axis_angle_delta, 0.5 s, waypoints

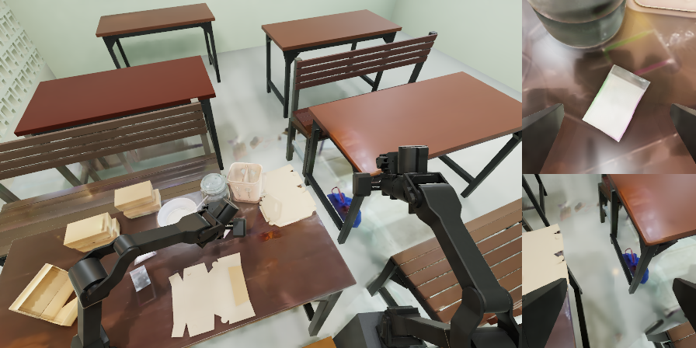R 354 -407 275, 76 -1 -65, -2 -100 -1, 86. L 370 80 51, 58 -6 -82, -9 -100 1, 86. Camera -111 -55 854, 67 -2 -75, -6 -100 -3

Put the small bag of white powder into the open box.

right position: 0.0 0.0 0.0
left position: -1.8 1.3 -0.7; rotation: -0.09 -0.56 -0.83 8.4; gripper: 8.6
